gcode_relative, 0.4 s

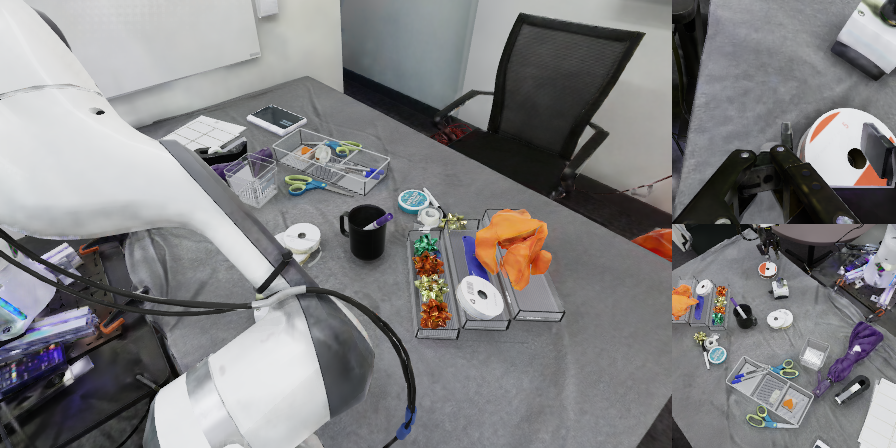R 305 -445 68, 17 69 -70, 97 -1 23, 55. Camera 269 -715 621, 40 62 -68, 81 -58 -5

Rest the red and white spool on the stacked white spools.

G91 G1 X-0.3 Y-0.2 Z-0.7 A0.2 B-0.1 C0.1 S54.6
